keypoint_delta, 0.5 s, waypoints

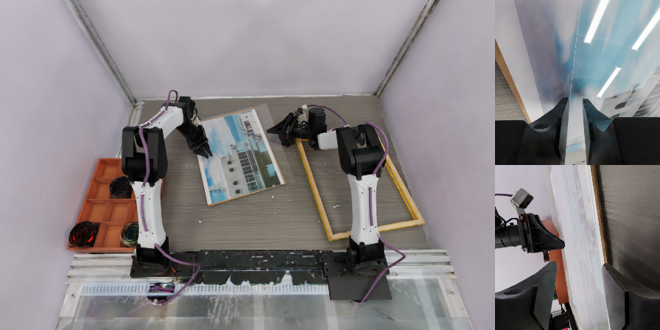R 81 817 613, -86 30 42, 30 95 -8, 47. L -181 837 536, 32 95 6, 89 -32 32, 16. Camera 859, -2 87 50, 100 2 0

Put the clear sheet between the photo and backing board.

R489482485518508522503462533 L496507499491504501498500506
